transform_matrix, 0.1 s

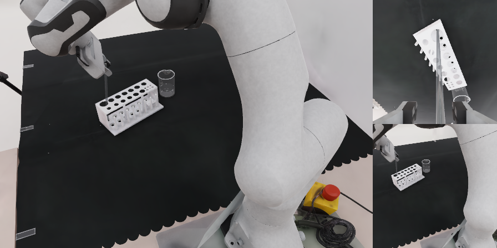R 572 258 232, -7 -55 -83, 100 -7 -4, 39. Camera -231 298 742, 66 -26 -71, -35 -94 2
matrix: 0.041 0.997 -0.071 0.572 0.834 -0.073 -0.547 0.258 -0.551 -0.037 -0.834 0.232; gripper: 0.039

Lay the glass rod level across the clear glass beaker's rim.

matrix: 0.050 0.997 -0.060 0.577 0.840 -0.075 -0.537 0.262 -0.540 -0.023 -0.841 0.221; gripper: 0.040
